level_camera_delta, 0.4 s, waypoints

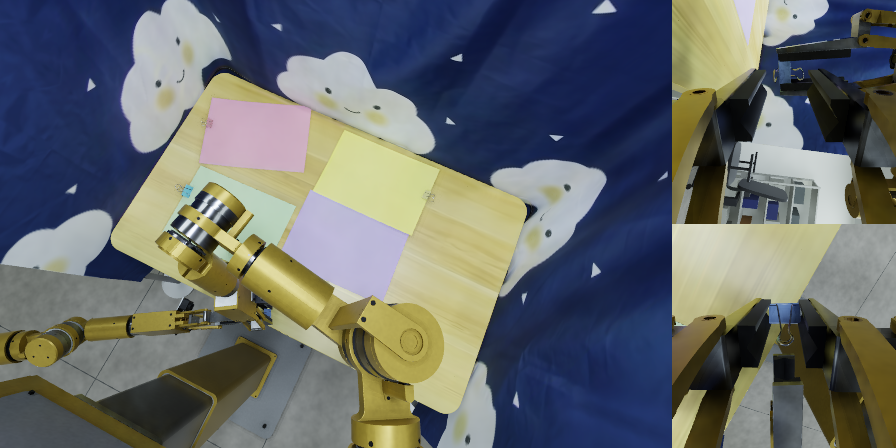R -152 790 -11, 12 97 -22, 8 -23 -97, 22. L -209 797 -18, 100 0 8, -2 -99 15, 32. Camera 893, 1 97 24, 100 -1 0

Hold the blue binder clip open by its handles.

R480501496500501500495 L499502499501500500502
